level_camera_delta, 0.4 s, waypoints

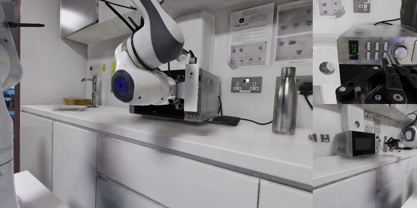R 123 -20 622, 58 0 81, 0 100 0, 0. Camera 120, 0 4 100, 100 -4 0

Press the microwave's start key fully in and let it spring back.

R502502501499500500552
